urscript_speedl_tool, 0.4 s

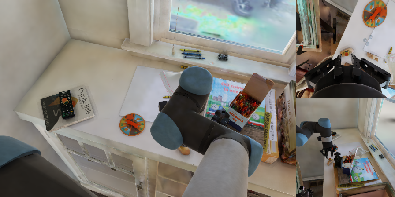R 111 694 356, 1 100 0, -15 0 99, 33. Camera 770, 0 80 60, 100 0 0

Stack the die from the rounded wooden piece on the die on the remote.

speedl(in_tool([0.001, -0.001, 0.044, 0.00, -0.01, 0.15]), a=5)
rq_move(155)
